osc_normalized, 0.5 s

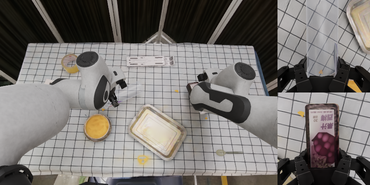R 520 -260 75, 4 9 -99, 31 -95 -7, 58. L 484 156 94, -1 -12 -99, -84 -53 8, 59. Camera 216 21 858, 37 2 -93, 9 -100 1

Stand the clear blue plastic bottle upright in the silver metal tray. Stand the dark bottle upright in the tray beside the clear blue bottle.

[-0.186, 0.175, 0.243, 0.136, 0.469, -0.303, 0.58, -0.086, -0.120, 0.269, 0.172, 0.452, 0.310, 0.53]
